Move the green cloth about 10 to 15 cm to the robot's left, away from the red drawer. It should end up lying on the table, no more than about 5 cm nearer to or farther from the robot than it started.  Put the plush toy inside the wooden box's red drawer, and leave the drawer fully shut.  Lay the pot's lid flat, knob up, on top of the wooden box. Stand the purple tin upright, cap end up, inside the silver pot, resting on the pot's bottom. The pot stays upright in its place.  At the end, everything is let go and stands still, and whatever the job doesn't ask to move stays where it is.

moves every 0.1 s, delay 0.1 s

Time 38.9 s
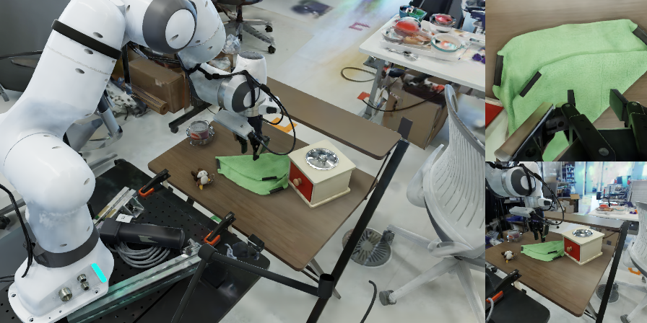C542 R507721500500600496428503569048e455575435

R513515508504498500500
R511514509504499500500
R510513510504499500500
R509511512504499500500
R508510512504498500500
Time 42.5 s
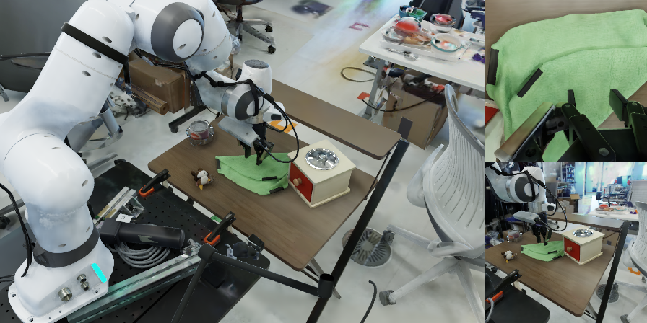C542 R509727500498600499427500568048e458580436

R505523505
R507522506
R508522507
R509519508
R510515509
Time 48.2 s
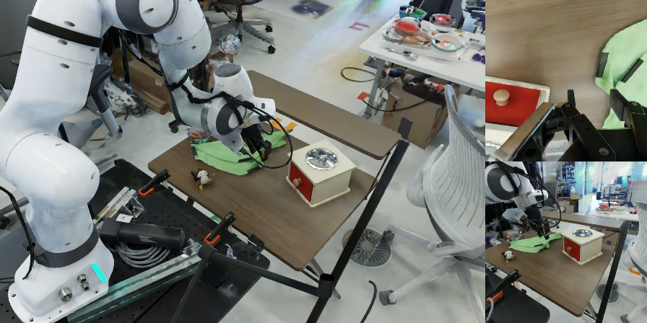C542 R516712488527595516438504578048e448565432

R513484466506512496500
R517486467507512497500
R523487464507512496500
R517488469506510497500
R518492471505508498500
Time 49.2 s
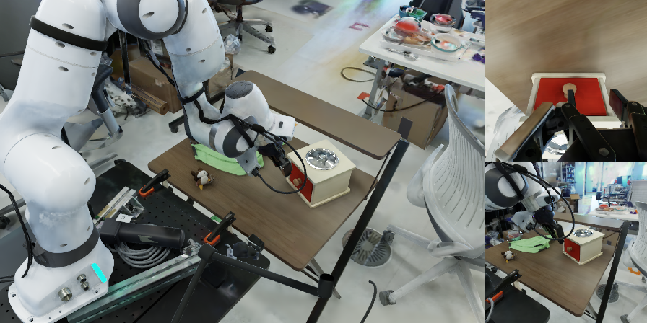C542 R532710470536591518453502588048e454565426

R507500494
R507500496
R508500496
R509501495
R509501494
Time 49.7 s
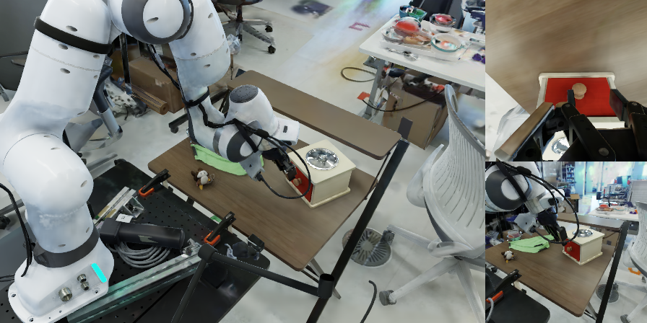C542 R534711468536591518453501588048e456566424

R509501495
R507500496
R504499498
R502498499
R501497500
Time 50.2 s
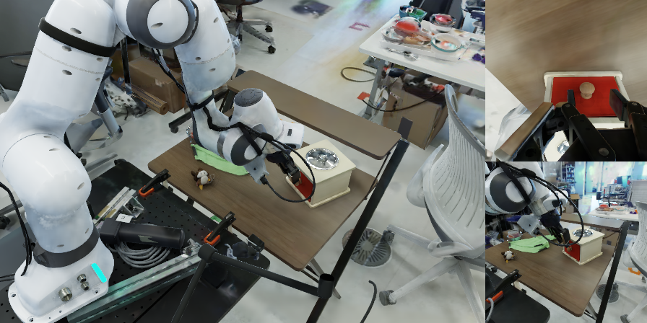C542 R537712466536591518453501588048e458567423

R500497500
R501497500
R500497499
R500498498
R499499498
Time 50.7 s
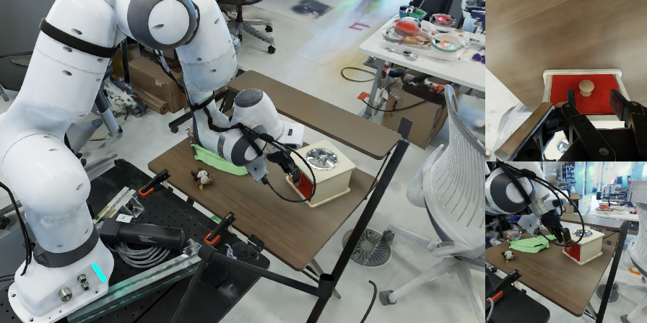C542 R537711467537591519452501588048e459567423

R497499499
R497500499
R497500499
R497499499
R498499499
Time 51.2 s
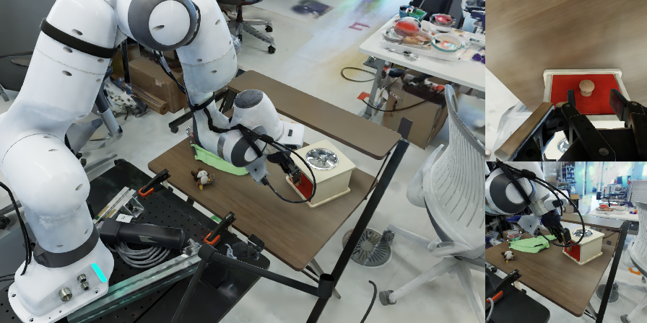C542 R537711467537591520452500588048e459567422

hold
hold
hold
hold
hold
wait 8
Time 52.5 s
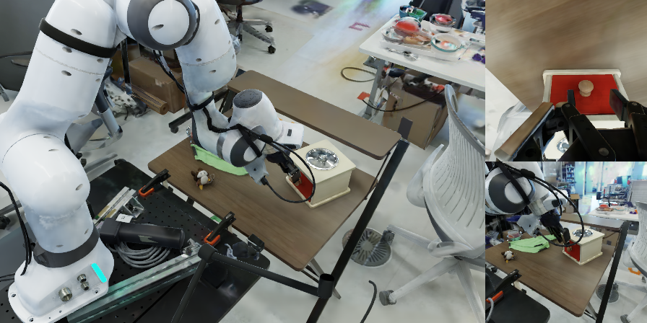C542 R536711467537591520452500588048e459568423

R504508501
R508517503
R511525505500501500500
R515534507
R518535509
R519534510
R518528510
R516522509
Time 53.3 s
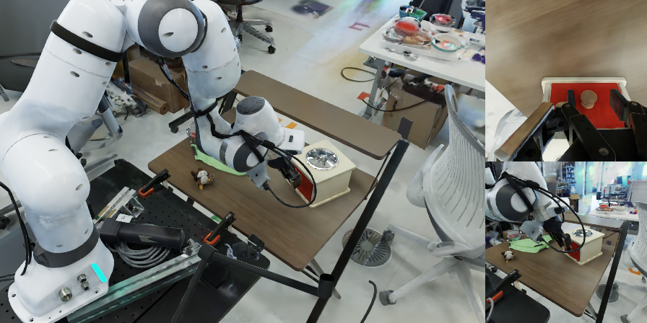C542 R538719467536591519451501587048e462572425

R513516507502502500500
R511512506503502500500
R510510506503502500500
R509509506502502500500
R508509506
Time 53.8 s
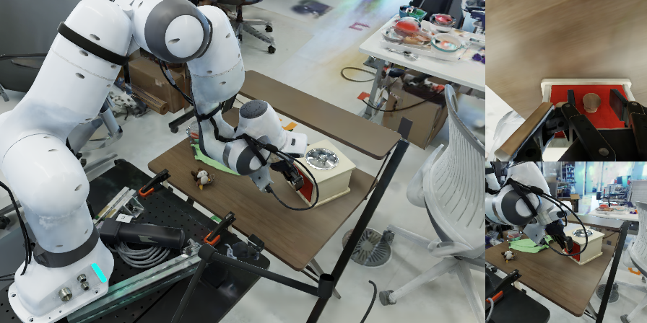C542 R540720468536591519452501588048e464575426

R506509506
R504508504
R503505502
R502502501501501500460
R501499500501501500460
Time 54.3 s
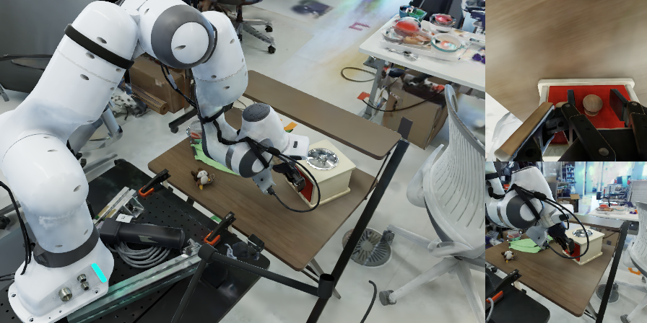C542 R541723469536591520452500588046e465578426

R499497500500501500460
R499497499500500500466
R498497499500500500475
R498498499500500500477
R498498499500500500477
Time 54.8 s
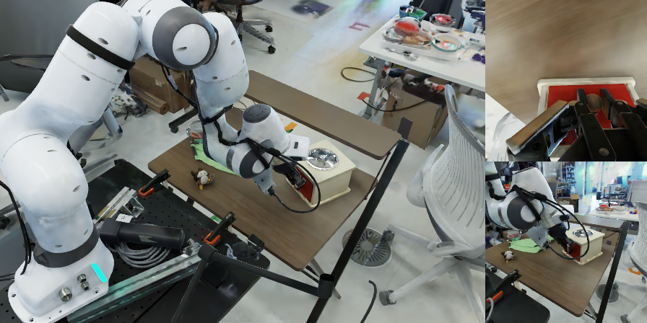C542 R542723469537591520453500588024e466578426

R498498499500500500477
R498498499
R498498499
R498498499
R498498499
R489498494
R479498489
R467498483
R461498479
R466498482
R469498483
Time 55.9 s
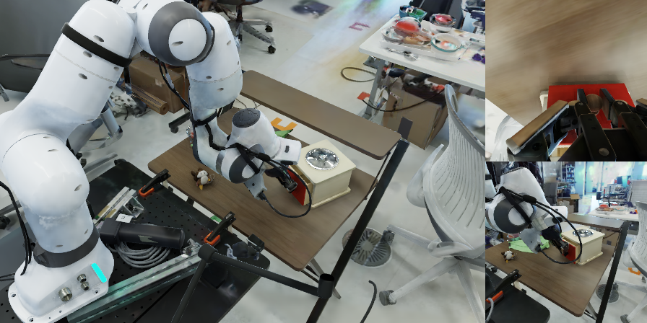C542 R534723465537590521453499588024e464576427

R473498486
R475498487
R478498488
R482498490
R486498492
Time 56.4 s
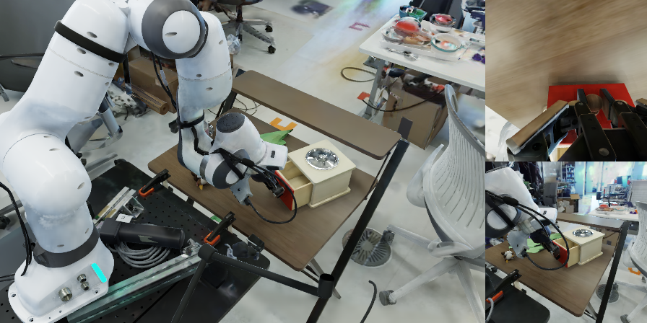C542 R525723461537591521453499588024e461574427

R488498493
R489498493
R489498493
R489498493
R491498494
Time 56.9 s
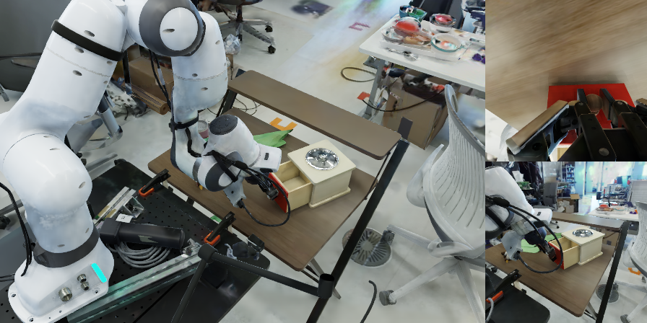C542 R522723459537591521453499588024e460573428

R494498496
R497498497
R498498498
R499498498
R499498498
R499498498
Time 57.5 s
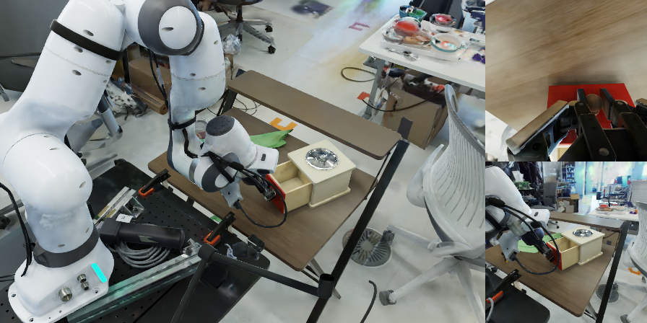C542 R520723458537591521454499589024e460572428

R500498499
R501498499
R501498499
R502499500
R502499500
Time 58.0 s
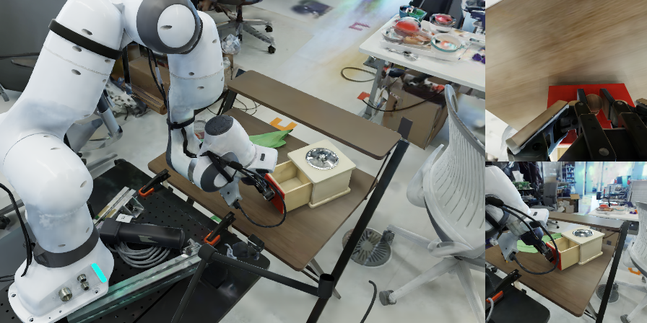C542 R520723458537591520453499588024e459572428

R502499500499499500525
R502499500499499500525
R501499500499499500525
R500502500499500501516
R498504499499500501507
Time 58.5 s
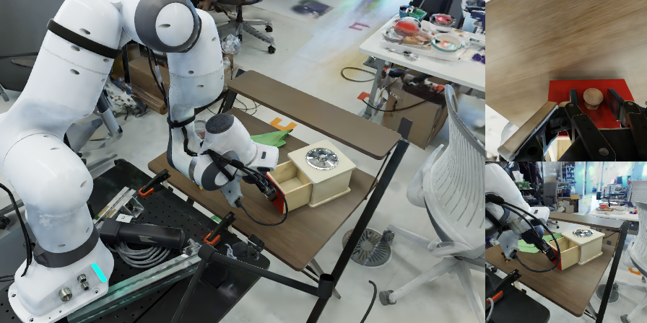C542 R521721458537591520453500588049e459571428

R498505499
R498504499
R499504499
R499504500
R500503500
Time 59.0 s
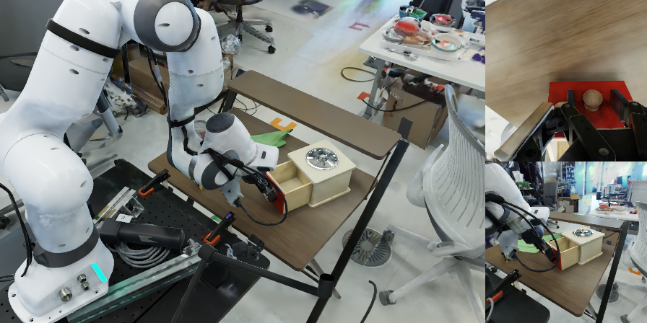C542 R520722458537591520453500588049e458571428

R500503500
R500503500
R496492498
R492480496
R482467497499495500500
R474455498498489501500
R469457502495482502500
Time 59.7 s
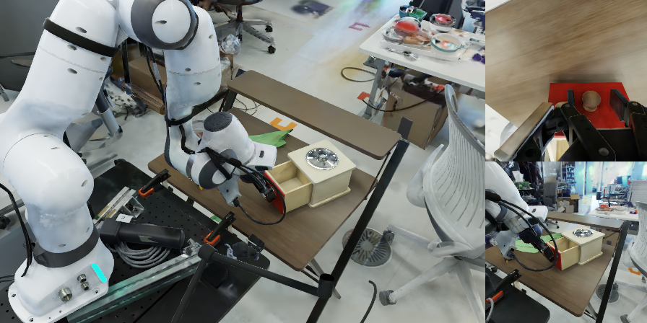C542 R518719457536591520450501586049e456568426

R467463506494478503500
R468473508493475503500
R470482510493474503500
R472488511493473503505
R474491513493473503505
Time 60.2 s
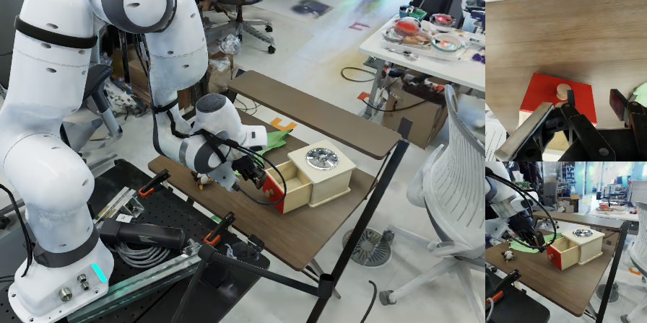C542 R507711461527594520426506568050e450559420

R477491512493473503505
R479491512493473502500
R482490513493473502500
R484490514493473501500
R485490515493473501500
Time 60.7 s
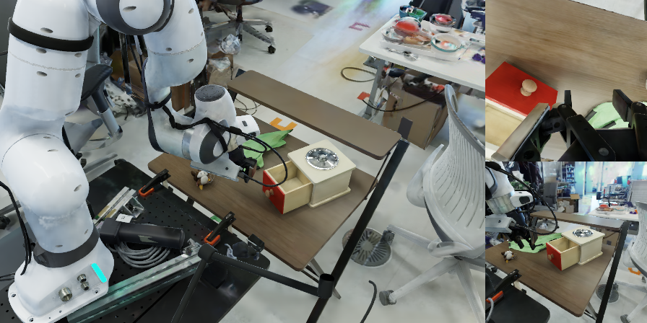C542 R497711466515597518408507539055e450556415

R486490515493473501500
R486491515493473501509
R486491514493473501509
R486492514493472500506
R486493514493472500500
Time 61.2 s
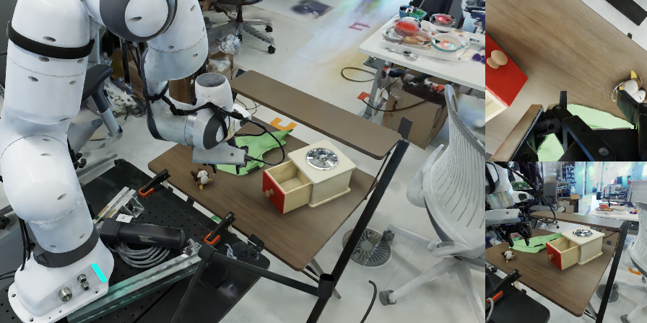C542 R488711472506599513400505505064e451555411

R485495516492473500500
R484497517492473500500
R481503520493473500500
R478509522493473501500
R479517522495478501500
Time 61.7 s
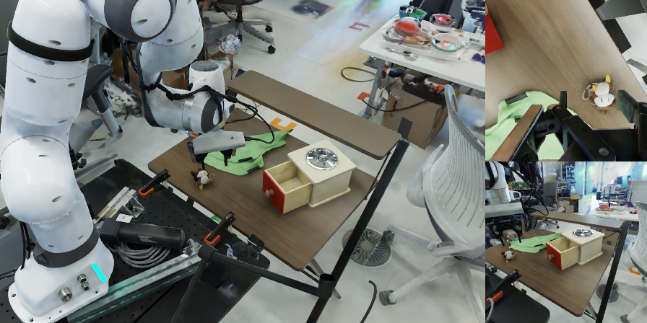C542 R478711477501600503404502471064e451556412

R482521522497484501500
R486522520498489500500
R491521516499492500500
R497517513499495499500
R501514511500497498500
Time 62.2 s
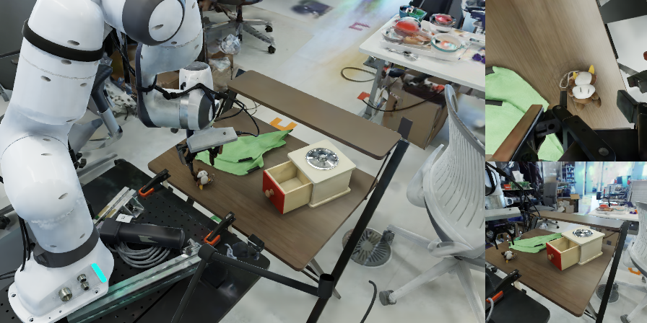C542 R469718482498600500410498456064e453559418

R503511510
R503510510
R503509511
R502509512
R502509512502502498500
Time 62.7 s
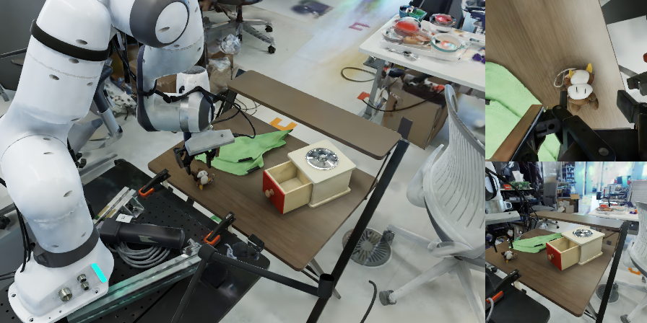C542 R467721483498600498411498454064e454562421

R504507511502502498500
R505504510502502498500
R507502510503502498500
R507501509503502498500
R507501509503502498500
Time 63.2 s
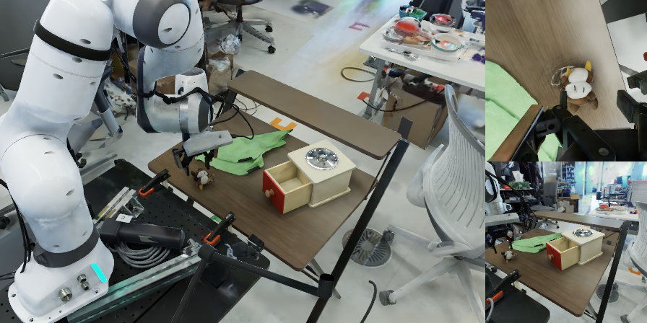C542 R466723483498600497411497454064e454563422

R507501509503501498500
R506501508503501499500
R503501506
R501501503
hold
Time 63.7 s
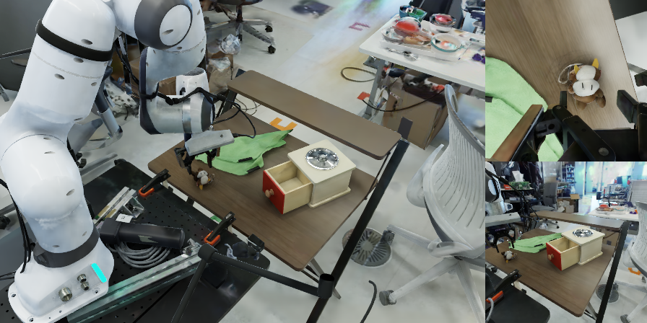C542 R468723486500600499411500455064e455564423

hold
hold
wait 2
R501506499500497500500
R502513498500493500500
R502518498500491500500
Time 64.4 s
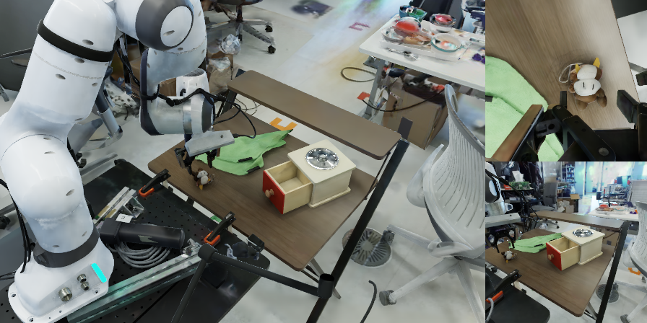C542 R468724485500600500411500454064e456565423

R502521499500490500500
R501517500499492500500
R500513502499494500500
R500507503500495500500
R501503504500496500500
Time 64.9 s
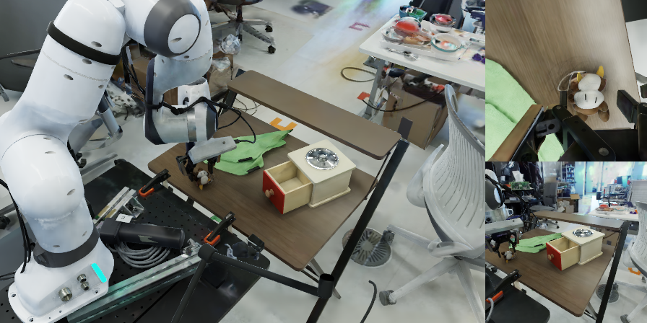C542 R468729484500600500414499449064e458568425

R501501503500497500500
R501500502500497499500
R501500501500497500460
R500500501500497500460
R500500501500498500460
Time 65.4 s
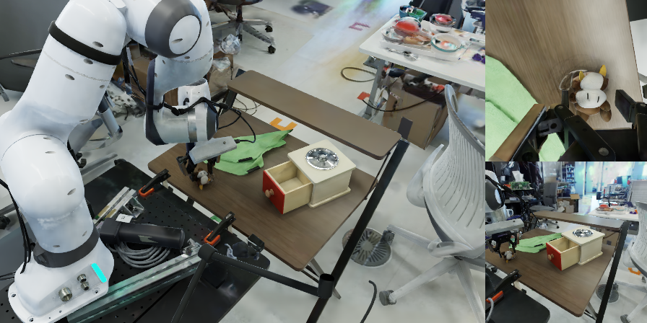C542 R469729485500600500415500448056e458569425

R500500501500499500460
R500500500499499500460
R500500500499500500467
R500500500499500500469
R500500499499501500469
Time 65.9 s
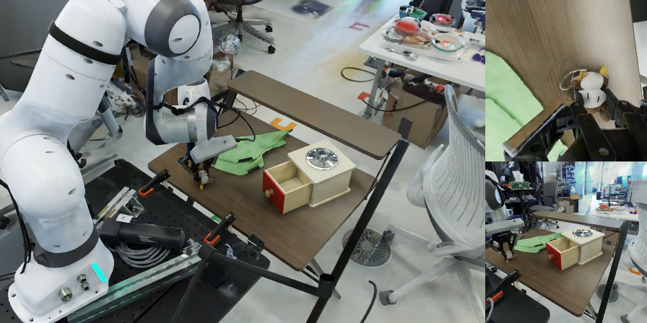C542 R469729485500600500416500446031e458569426

R500500499499501500470
hold
hold
hold
hold
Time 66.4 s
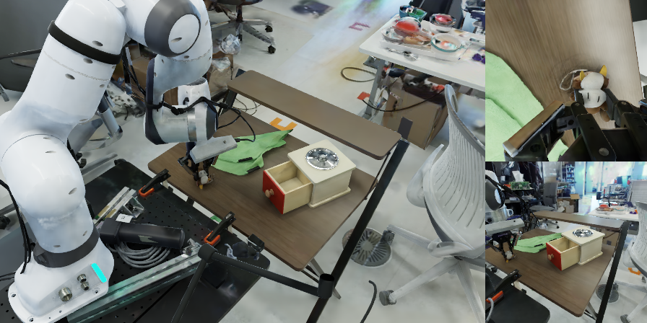C542 R469729485500600500416500446031e458568425

R500488499
R500475499
R504454498500503500490
R509434495501507499490
R519431487502514498490
R526435479502520497490
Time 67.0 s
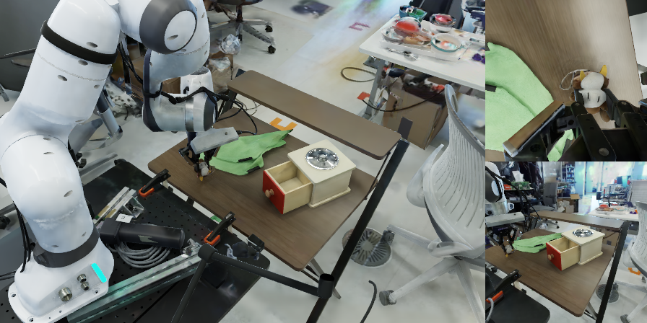C542 R471718489499600502412500452031e455563420

R528450474501524497490
R527464473501526498490
R526475475502527498490
R525482478502529499490
R526486481503530498490
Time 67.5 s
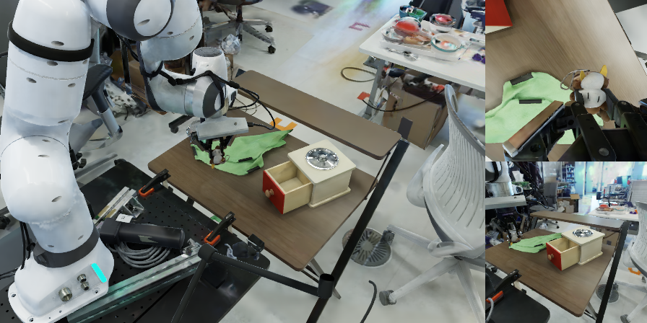C542 R482705484501600505403502478031e450554412

R528488482504530498490
R530489484504530498490
R531489485505530498490
R532489487505531497490
R533488488505531497490
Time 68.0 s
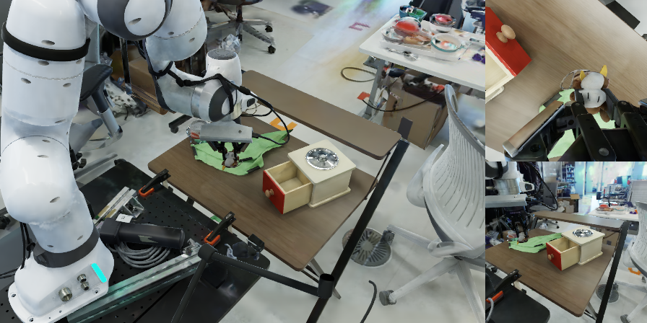C542 R494703477504600507401503516031e449553409

R533488490505531497490
R532488491505530497490
R532488492505530497490
R532488492505530497490
R532488492505531497490
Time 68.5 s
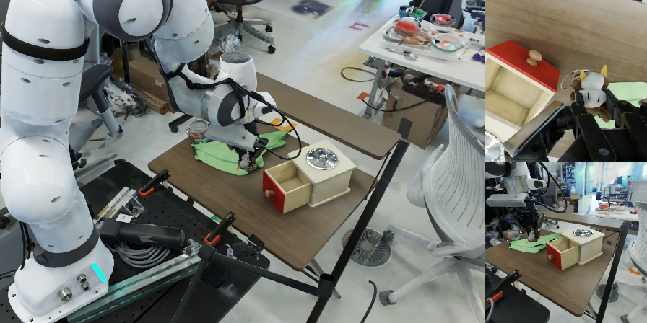C542 R507701473509599509414503550031e450553408

R532489492505531497490
R534490492505530498490
R536491491506530498490
R538495491505527498490
R536499491504522498490
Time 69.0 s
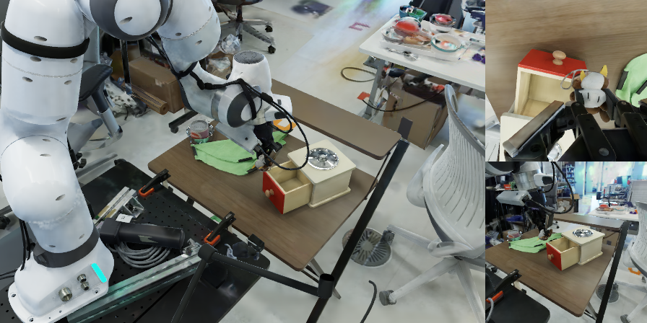C542 R519698469514599509436502577030e451554408

R532503494504518499490
R527506497503514499490
R519506499503510499490
R516506500502508499490
R514506500502506499490
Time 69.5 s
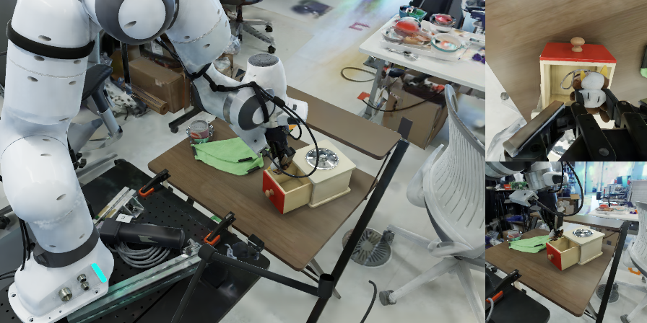C542 R528698466517598509448501585030e453555409

R514505501502505499490
R513505500502504499490
R513505500502504499490
R513505499502504500490
R513505499502504500490
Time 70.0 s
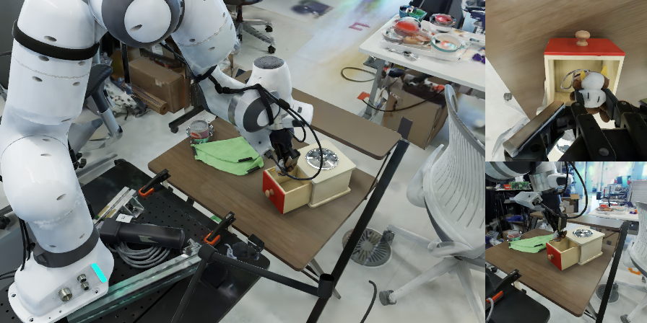C542 R532699465517598509451501587030e455557409

R511504499502503500490
R508503499
R505502499
R503502500
R503501500
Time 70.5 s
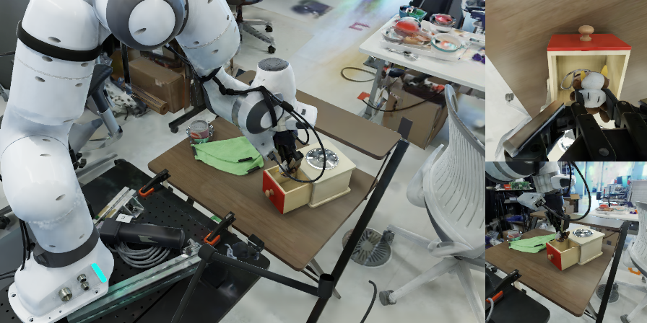C542 R534700465517598509452500588030e456558409

R502501501
R502501501
R501501502
hold
hold
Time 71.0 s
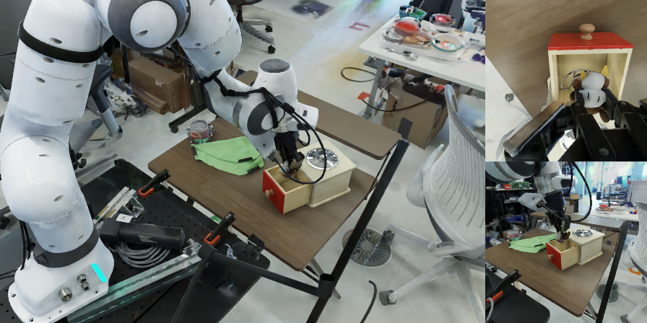C542 R534700465517598510453499588030e457558409

hold
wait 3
R501509500
R503518501499500499490
R504526502
R506532502
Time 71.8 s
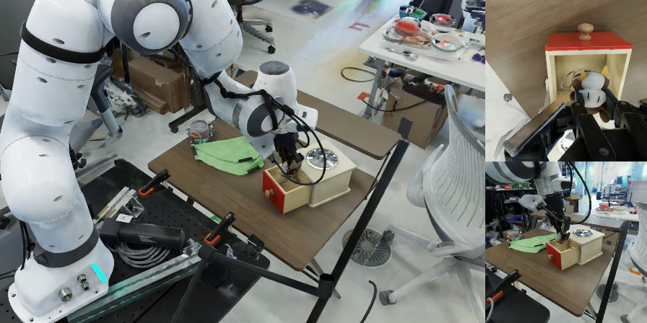C542 R534703465517598511453499588030e459560410

R508533503
R509531503
R509523502
R508519502
R508515501
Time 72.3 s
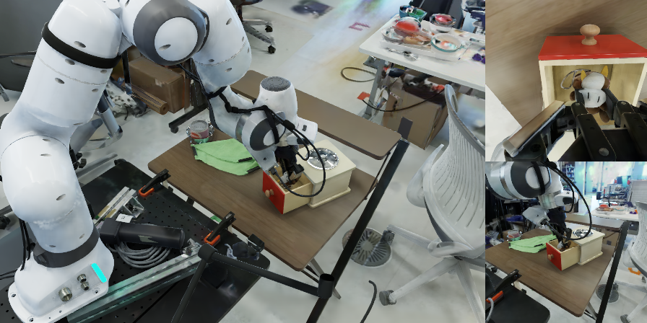C542 R535714466517598511453498588030e464567414

R507513501
R506512501
R505510500
R505510500
R505510500
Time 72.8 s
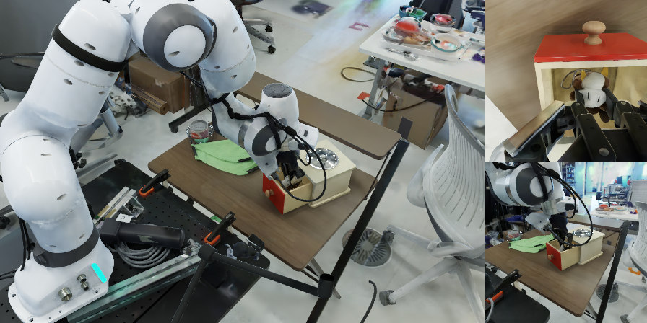C542 R537718467517598511453498588030e466570415

R505509500
R504507499
R504504499
R503502499498500498514
R503500499498500498506
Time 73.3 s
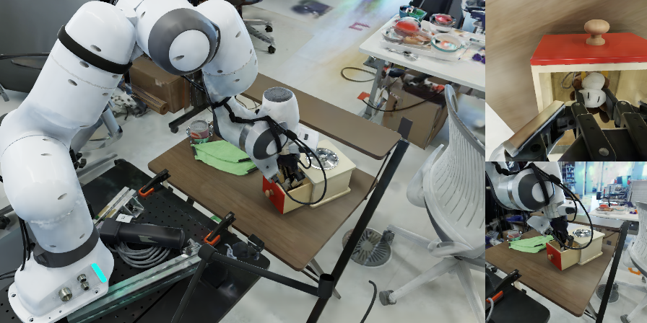C542 R537720467517598511453498588030e467572416

R502500499499500498506
R502500499
R501500498
R501500498
hold
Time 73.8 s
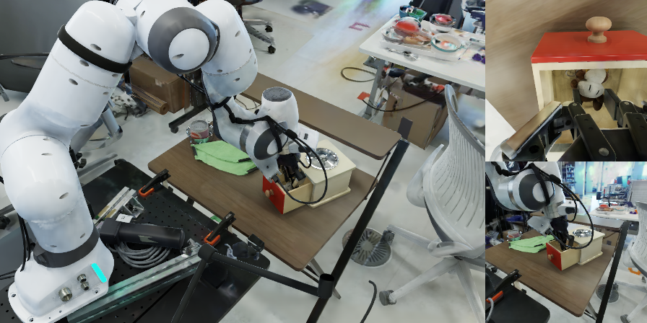C542 R538720467518598510453500588035e467572417

hold
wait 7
R497489499
R495478498
R490458495
R484441492
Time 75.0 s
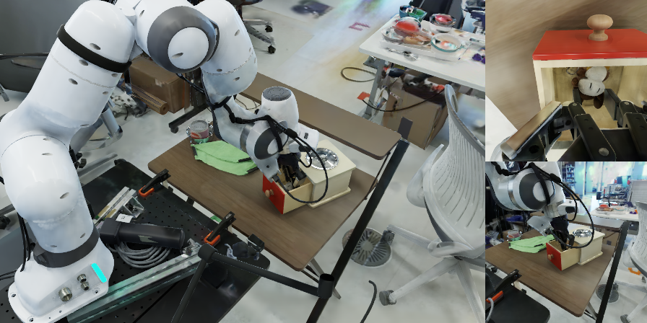C542 R539718468520598510453500588035e465570417

R470444484502500497500
R456455475503500494500
R447469470504500492500
R444490469505500490500
R445505471506500490500
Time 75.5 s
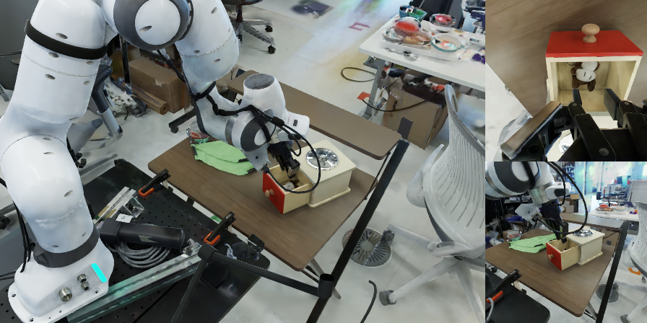C542 R530705462529594515452501588035e456561416

R450514475506501491500
R468526484504501494500
R488537492501501497500
R504537496
R524528505
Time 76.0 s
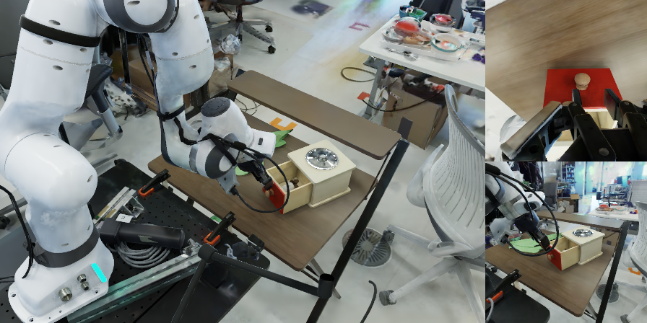C542 R517713458535591520451499587035e452563425

R538517514
R535508514
R537505517
R536505517
R530505514
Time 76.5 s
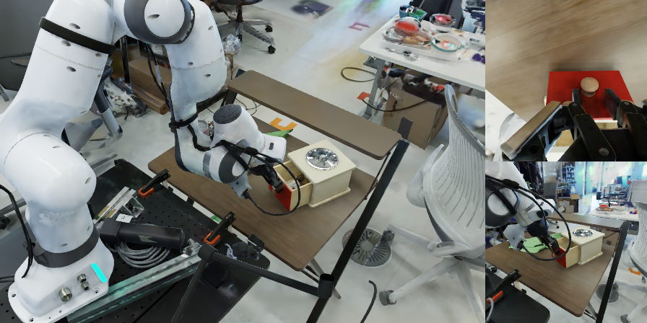C542 R528717462538590521452500588035e457569428

R529505514
R526505512
R524505511
R521505510
R517505508
